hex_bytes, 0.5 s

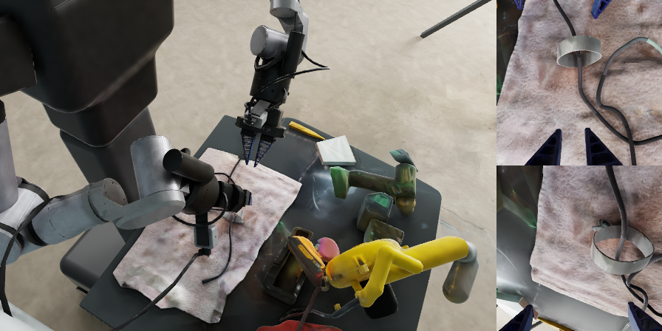R -30 689 431, 41 86 30, -90 33 27, 68. L 7 686 545, -25 73 -64, -93 0 36, 19. Camera 804, 0 79 62, 100 0 0

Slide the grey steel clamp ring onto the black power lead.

done
